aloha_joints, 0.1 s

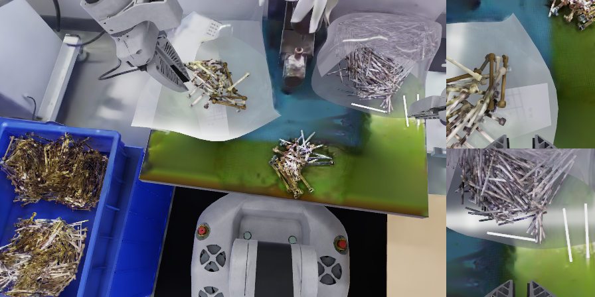R joints -14 -75 -57 -113 151 -48 -63, 504 -236 138, 29 19 -94, -4 -98 -22, 10. L joints -24 50 106 -72 -33 19 -78, 546 222 139, -12 -36 -93, -99 -3 14, 18. Camera 219 50 734, 30 12 -95, 10 -99 -9
[-0.414, 0.874, 1.842, -1.262, -0.570, 0.336, -1.353, 0.15, -0.242, -1.311, -1.000, -1.970, 2.641, -0.833, -1.103, 0.08]

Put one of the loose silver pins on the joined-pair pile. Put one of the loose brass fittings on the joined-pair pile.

[-0.435, 0.747, 1.891, -1.126, -0.521, 0.155, -1.359, 0.16, 0.067, -1.212, -1.301, -1.809, 2.713, -0.779, -1.107, 0.09]
